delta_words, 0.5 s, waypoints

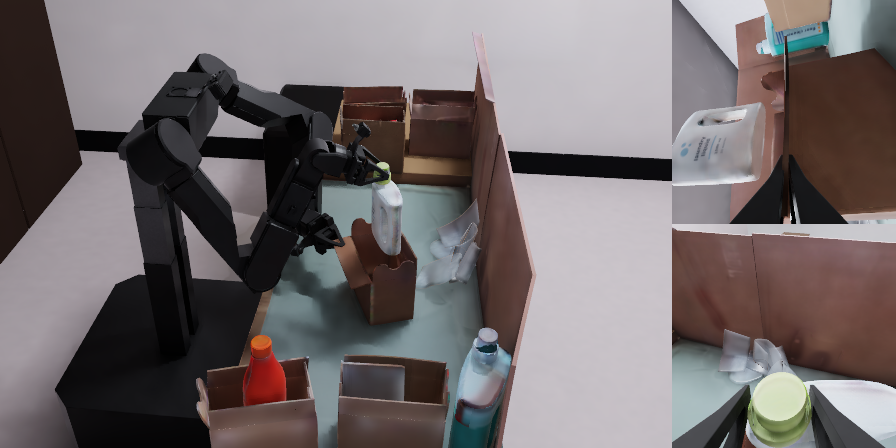R 113 860 1485, 92 36 14, 15 -1 -99, 45. L 14 1101 1510, 62 -10 -78, 22 97 5, 2. Camera 1193, 0 56 83, 100 0 0

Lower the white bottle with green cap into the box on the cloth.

R left 6 down 91 away 5 tipaway 1 tipleft 1 close 45 L right 1 away 1 tipaway 0 close 2
